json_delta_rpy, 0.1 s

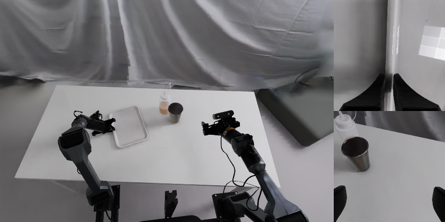R 316 -192 276, 74 25 -62, 31 -95 -1, 99. L 378 353 23, 28 -43 -86, 36 -78 51, 9. Camera -126 15 1033, 54 2 -84, 5 -100 1

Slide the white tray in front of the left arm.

{"right": {"position": {"x": 10.2, "y": 9.1, "z": -3.6}, "rotation": {"roll": -0.4, "pitch": 1.2, "yaw": 0.8}}, "left": {"position": {"x": -0.8, "y": 8.1, "z": 0.1}, "rotation": {"roll": 0.0, "pitch": 0.0, "yaw": 0.3}, "grip": 0.00}}
